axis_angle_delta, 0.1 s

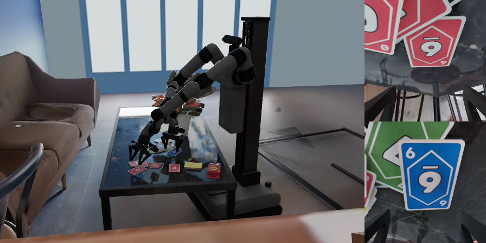R 386 67 35, 14 7 -99, -66 75 -4, 70. L 615 187 56, 48 24 -85, -43 90 1, 68. Camera 924 1693 820, -33 -88 -34, -94 35 0

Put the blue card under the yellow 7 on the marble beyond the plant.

right position: -0.1 0.3 -0.9; rotation: 0.50 0.04 -0.87 1.1; gripper: 7.2
left position: 0.0 0.0 0.0; rotation: 0.16 -0.55 0.82 0.1; gripper: 6.8
